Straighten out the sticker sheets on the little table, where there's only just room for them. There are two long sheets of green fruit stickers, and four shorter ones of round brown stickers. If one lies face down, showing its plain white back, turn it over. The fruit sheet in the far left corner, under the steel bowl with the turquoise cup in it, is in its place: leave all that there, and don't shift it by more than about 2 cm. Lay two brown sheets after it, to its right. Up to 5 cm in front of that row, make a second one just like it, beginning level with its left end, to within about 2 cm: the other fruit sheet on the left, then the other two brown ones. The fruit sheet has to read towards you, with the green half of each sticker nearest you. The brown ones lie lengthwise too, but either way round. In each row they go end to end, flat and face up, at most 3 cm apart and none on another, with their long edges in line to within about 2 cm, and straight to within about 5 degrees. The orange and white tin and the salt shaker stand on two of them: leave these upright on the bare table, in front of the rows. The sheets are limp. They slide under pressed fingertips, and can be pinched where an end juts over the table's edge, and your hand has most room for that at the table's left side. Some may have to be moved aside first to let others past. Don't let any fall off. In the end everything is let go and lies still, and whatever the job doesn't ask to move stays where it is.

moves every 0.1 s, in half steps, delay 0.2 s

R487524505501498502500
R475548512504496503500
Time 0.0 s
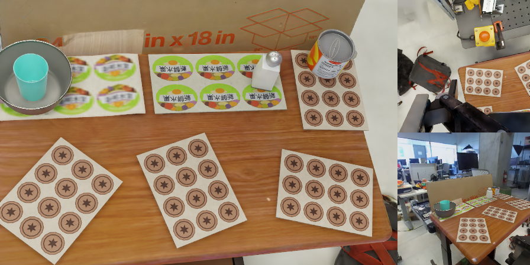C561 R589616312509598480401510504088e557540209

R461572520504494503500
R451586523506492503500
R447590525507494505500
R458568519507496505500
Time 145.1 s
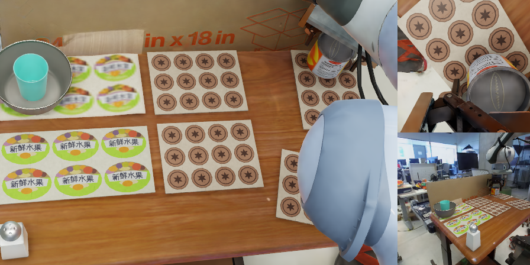C561 R595710398501600500412501548077e566597292

R496502497498500501460
R496500497498500501460
R498500497498500501460
R498500497
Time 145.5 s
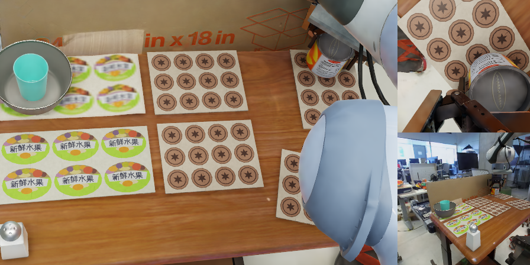C561 R595710398500600500413500549070e566597291

R498500497
R498500497
hold
R499478498
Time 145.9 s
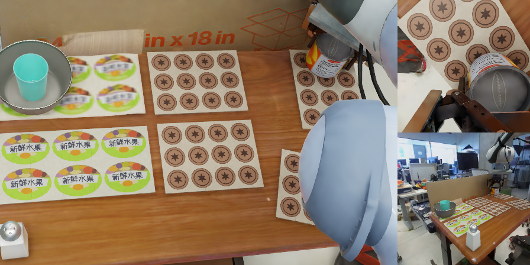C561 R595710398500600500413500549070e566597292

R499456498
R493448488500496500490
R487444473500494500490
R473448444499488498490
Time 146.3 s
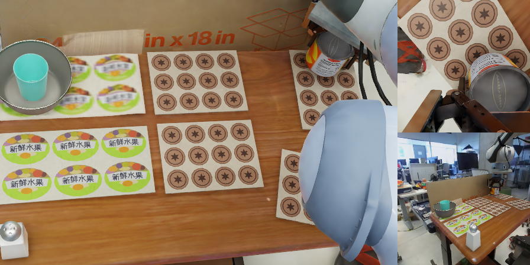C561 R595709398500600499413500549070e566596291

R460454417499484498490
R456460405499482498490
R453466396501482497490
R454470388503480496490
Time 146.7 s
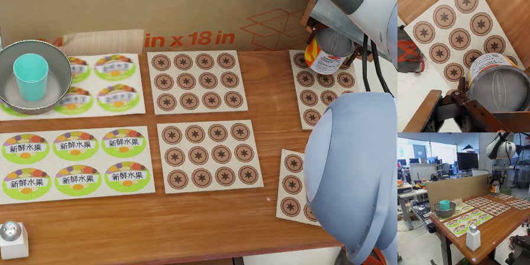C561 R591703393499600498410500543070e564588288

R454472384503478496490
R466474402504482495490
R465476400504482495490
R462478400504480495490
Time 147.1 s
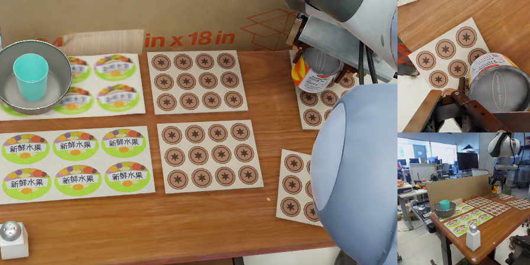C561 R585702383498600498407499537070e561578283

R457480391504478495490
R466480411504482495490
R464478408504482495490
R463478406506480494490
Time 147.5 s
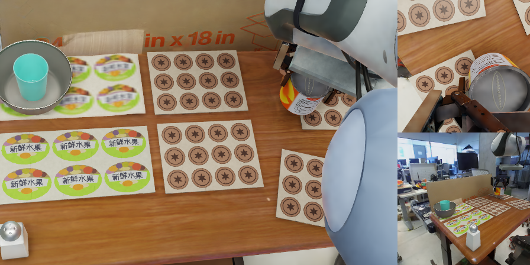C561 R579702372498600497404499529070e559570278

R459478397506478494490
R466480414506482494490
R464478410507480496490
R462480407507480496490
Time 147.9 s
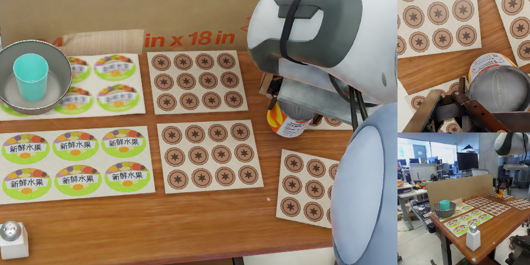C561 R573702362499600497402499522070e558564272

R460480399507478496490
R468480415507482496490
R466484414507480496490
R464490410507478496490
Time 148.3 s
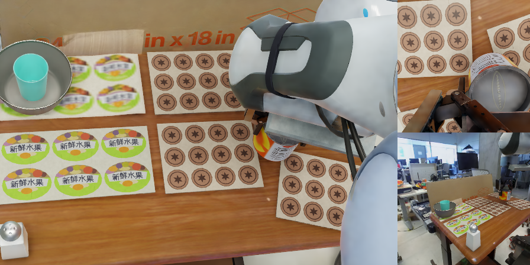C561 R568702351499600496401499514070e556558266

R457496403507478496490
R467492420507482496490
R467498420508482498490
R468500422508480498490
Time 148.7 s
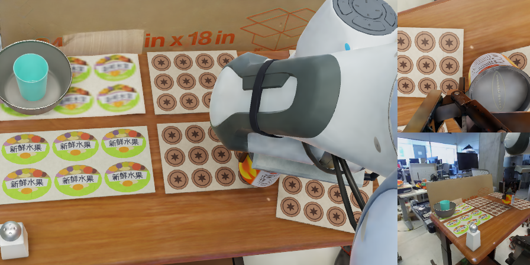C561 R562703341499600496400499506070e555555261

R468504422508480498490
R472502429508482498490
R476502440508486498490
R482502451508488498490
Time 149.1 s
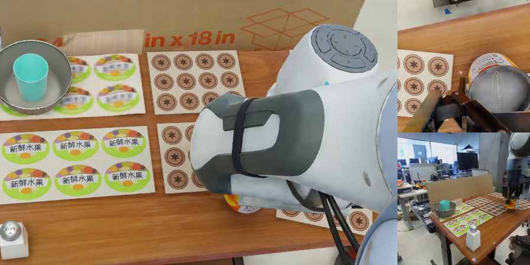C561 R557706331499600496400499499070e554553259

R487502459508488498490
R488502466508488498490
R491500471508490498490
R492498477508492498490
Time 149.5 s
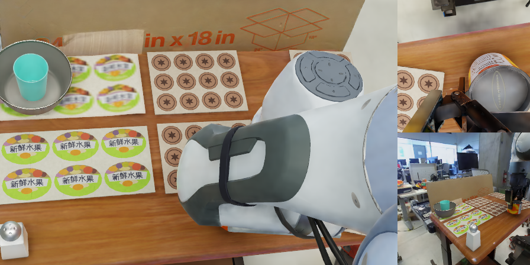C561 R554709325499600496400499495070e553552258

R495500482508492498490
R497504486508494498490
R498508488507494496490
R496510489505494497490
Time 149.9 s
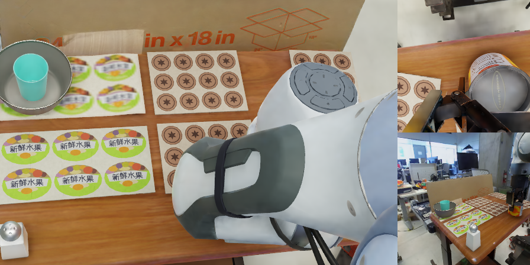C561 R553710324499600497400499494070e553552258

R497508490505494497490
R499506489505496497490
R499506489505496497490
R499506489505496497490
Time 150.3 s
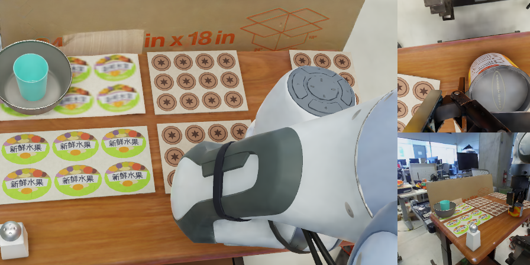C561 R553711323499600497400499493070e553553258

R499506489505496497490
R499506489505496497490
R499506489
R498504488
R498504488
R498504488
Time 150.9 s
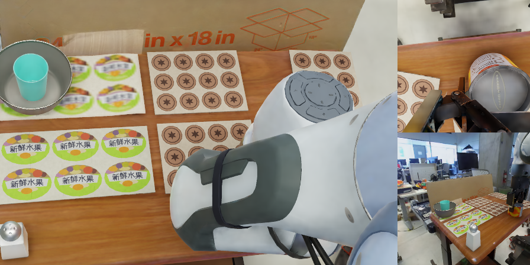C561 R553711324500600499400500491070e553553258

R498504488
R498504488
R498504488
R498506488
R499506489
R499506489500500500518
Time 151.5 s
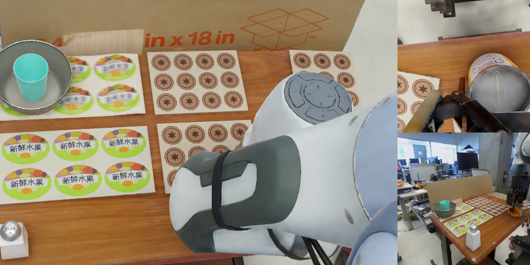C561 R553711324500600500400500491070e553553258

R499506489500500500518
R499506489500500500518
R499504494500500500512
hold
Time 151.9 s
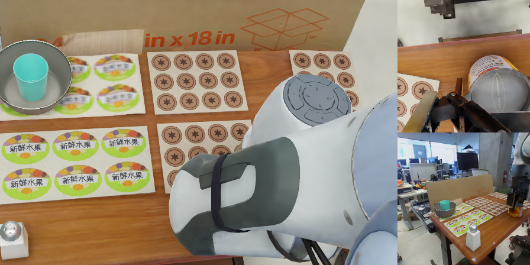C561 R553712322500600499400500491081e553553259

R500492504
R501492506
R500492504
R499492503
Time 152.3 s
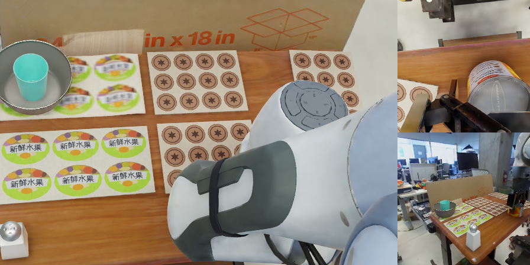C561 R553713322501600499400500491087e553553259

R501492502
R501492502
R501494502
R500474500
R501454497
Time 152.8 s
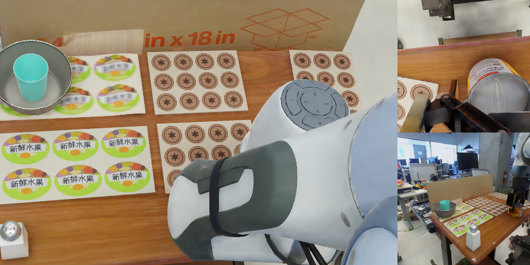C561 R553712322501600500400500491087e553552258

R502440495
R501434490
R509426495
R516422500
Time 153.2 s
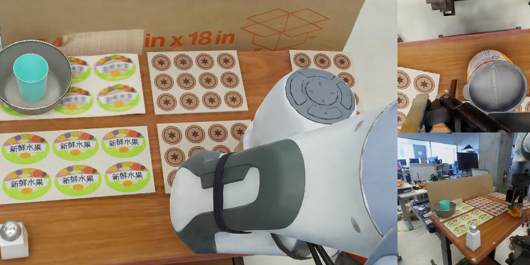C561 R552707324500600501400500491087e553550255

R532432521497504499500
R547444543
R549460551496504500500
R553478562496504500500
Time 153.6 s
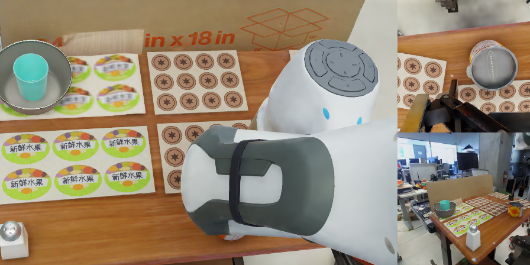C561 R554696327500600502400500492087e554546247

R555490570494502501500
R557500578494502501500
R544510562494500501500
R543516565494502501500
